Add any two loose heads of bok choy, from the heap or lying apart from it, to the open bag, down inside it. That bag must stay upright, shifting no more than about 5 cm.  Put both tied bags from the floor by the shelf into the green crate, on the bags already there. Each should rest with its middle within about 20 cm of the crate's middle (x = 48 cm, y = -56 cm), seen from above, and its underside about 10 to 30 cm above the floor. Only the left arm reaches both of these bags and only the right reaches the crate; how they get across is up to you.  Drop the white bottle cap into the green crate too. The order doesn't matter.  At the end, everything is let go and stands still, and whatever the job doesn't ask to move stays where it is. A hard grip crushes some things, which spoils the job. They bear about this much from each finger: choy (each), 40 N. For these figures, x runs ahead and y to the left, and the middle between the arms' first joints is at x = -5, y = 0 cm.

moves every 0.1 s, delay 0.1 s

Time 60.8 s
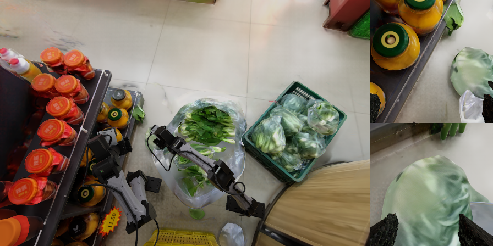C569 R455759324450577540563500578056 L416709299484581557595498530094

L501501499
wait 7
R500513502
R499526505
R498536507500501500500
R497542509
R497539509
R496533509
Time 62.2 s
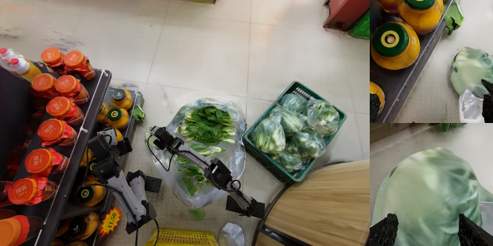C569 R454769324452579539563500578056 L416709299484581557595497530094

R495527508502501502495
R494523509502501503495
R495513509502501503492
R496504508502501503492
R498505506501501502492
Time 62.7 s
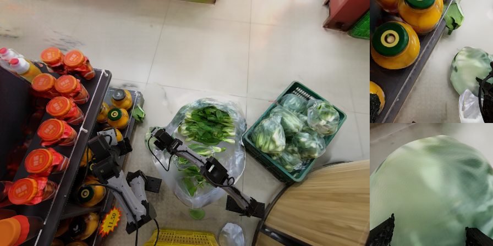C569 R452778326451578539562500578046 L417709299484581557595497530094

R500505504501501501492
R501505504501501501492
R502505504501501500492
R502505503501501500492
R501505502500501500492
